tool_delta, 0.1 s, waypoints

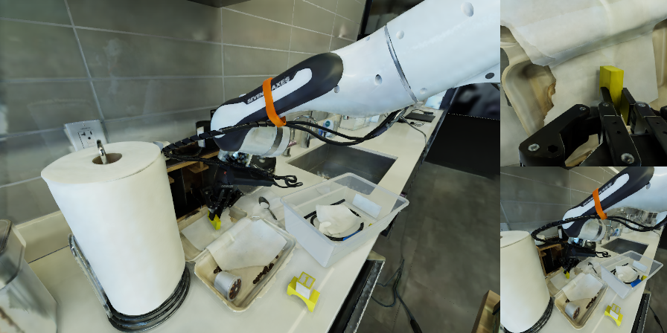R -91 394 448, -30 93 -21, -76 -37 -54, 16. Camera 453, 1 46 89, 100 -3 0

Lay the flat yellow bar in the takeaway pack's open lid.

R497500499500501500484
